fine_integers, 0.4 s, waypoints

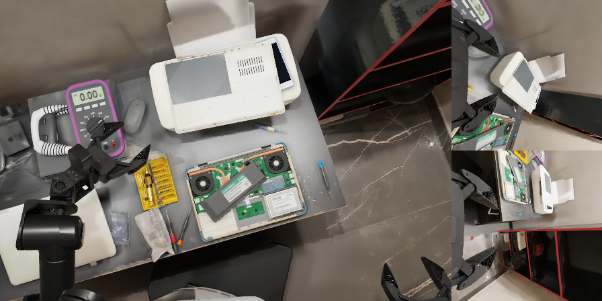R 268 -429 197, 74 35 -57, 40 -92 -5, 92. L 413 314 189, 81 -39 -44, -42 -91 2, 92. Camera 287 20 1142, 14 5 -99, 25 -97 -2
26762,-42926,19695,-25440,-4899,-13169,9240,41325,31364,18947,24217,-5230,15027,9240

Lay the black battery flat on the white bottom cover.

26762,-42926,19695,-25440,-4899,-13169,9240,43674,15126,16057,23656,-6005,14062,9240
